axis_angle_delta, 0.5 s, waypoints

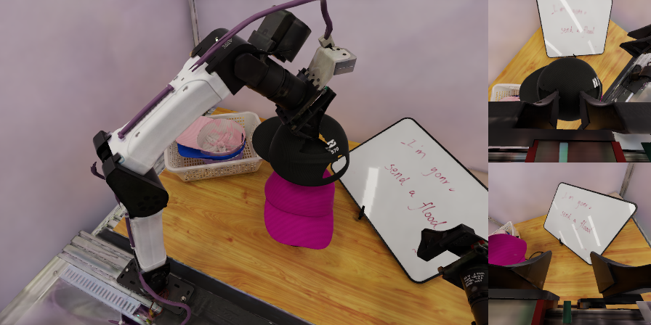R 262 -278 236, 98 6 -21, 0 -96 -29, 85. L 328 43 379, 48 -62 -62, -78 -63 2, 34. Camera -121 -4 732, 62 28 -73, 41 -91 -1

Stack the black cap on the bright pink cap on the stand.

right rotation: 0.05 -0.83 -0.56 0.1
left position: -0.4 0.0 -5.3; rotation: 0.72 0.67 0.20 1.5; gripper: 0.0
